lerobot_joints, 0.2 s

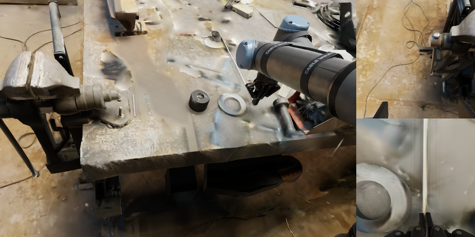R joints -102 -112 -99 -64 90 -5, 530 -559 38, -9 1 -100, -13 -99 0, 5. L joints -43 -53 -111 -85 70 41, 374 379 375, 48 1 -88, 2 -100 0, 88. Camera 75 -2 712, 52 -29 -80, -30 -94 15
{"right_j1.pos": -101.7, "right_j2.pos": -112.1, "right_j3.pos": -99.2, "right_j4.pos": -64.1, "right_j5.pos": 89.6, "right_j6.pos": -4.9, "right_grip.pos": 6, "left_j1.pos": -43.4, "left_j2.pos": -53.1, "left_j3.pos": -110.9, "left_j4.pos": -84.8, "left_j5.pos": 70.1, "left_j6.pos": 41.4, "left_grip.pos": 100}

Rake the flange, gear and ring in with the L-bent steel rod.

{"right_j1.pos": -102.0, "right_j2.pos": -109.4, "right_j3.pos": -103.4, "right_j4.pos": -62.7, "right_j5.pos": 89.5, "right_j6.pos": -5.2, "right_grip.pos": 0, "left_j1.pos": -43.4, "left_j2.pos": -53.1, "left_j3.pos": -110.9, "left_j4.pos": -84.8, "left_j5.pos": 70.1, "left_j6.pos": 41.4, "left_grip.pos": 100}
